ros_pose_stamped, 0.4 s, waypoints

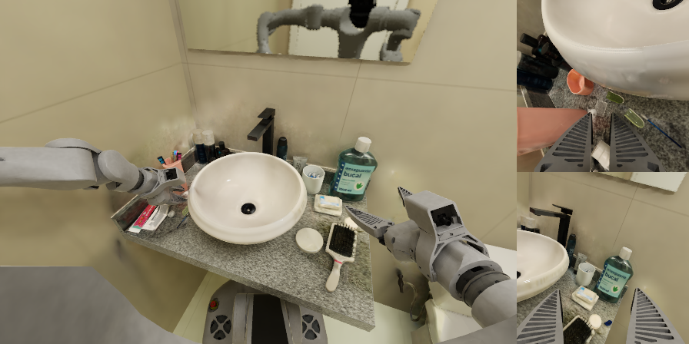R 117 -249 228, 93 3 -36, 15 -94 32, 118. L 315 308 50, 57 -15 -81, -80 -29 -52, 31. Base. Camera -226 26 594, 78 0 -63, 0 -100 0
right_pose: {position: {x: 0.1169, y: -0.2494, z: 0.2279}, orientation: {x: 0.809, y: 0.156, z: 0.560, w: 0.090}}
right_gripper: {position: 0.1185}
left_pose: {position: {x: 0.3152, y: 0.3080, z: 0.0499}, orientation: {x: -0.750, y: 0.583, z: -0.287, w: 0.122}}
left_gripper: {position: 0.0312}
base: {forward: 0.0000, left: 0.0000, turn_left: 0.000}

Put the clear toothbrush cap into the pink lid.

right_pose: {position: {x: 0.1168, y: -0.2491, z: 0.2280}, orientation: {x: 0.809, y: 0.156, z: 0.559, w: 0.090}}
left_pose: {position: {x: 0.3264, y: 0.2992, z: 0.0672}, orientation: {x: -0.724, y: 0.679, z: -0.084, w: 0.087}}
left_gripper: {position: 0.0318}
